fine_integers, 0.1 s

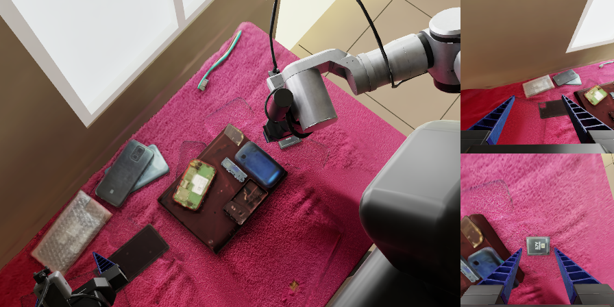R 343 -201 28, 15 -7 -99, -46 -89 0, 69. L 443 322 229, 79 -22 -57, -26 -96 0, 103. Camera 169 193 1183, 20 -22 -95, -76 -65 -1
34346,-20148,2839,30072,-7269,2546,6908,44271,32227,22887,26514,-3564,13936,10340

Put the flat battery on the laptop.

34253,-20186,2146,30075,-7260,2521,6979,44271,32227,22886,26514,-3564,13936,10340
